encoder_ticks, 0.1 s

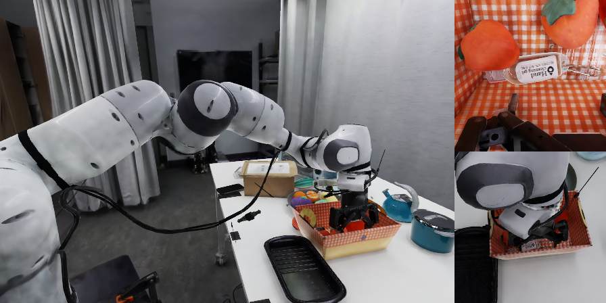R joints 8 65 -32 -61 22 116 99, 735 -182 56, -9 -15 -98, 89 -45 -2, 88. Camera 84 -421 508, 58 77 -26, 79 -61 -4
2134,2786,1681,1358,2293,3372,3172,88

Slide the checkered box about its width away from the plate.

2117,2765,1694,1305,2312,3422,3128,88
